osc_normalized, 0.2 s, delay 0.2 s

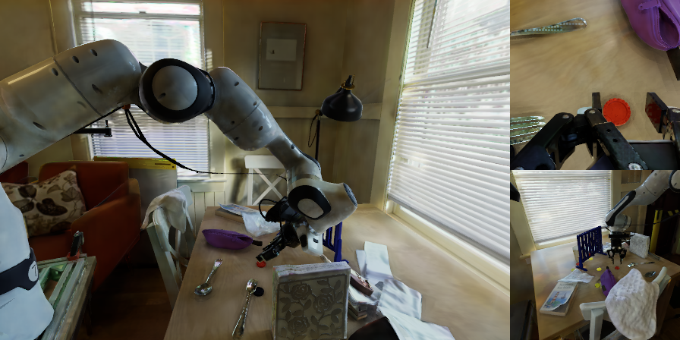R 580 129 41, -46 54 -71, 75 66 2, 48. Camera 271 -519 484, 38 90 -22, 92 -39 1

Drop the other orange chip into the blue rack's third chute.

[-0.003, -0.001, -0.002, 0.000, 0.000, 0.000, -0.08]
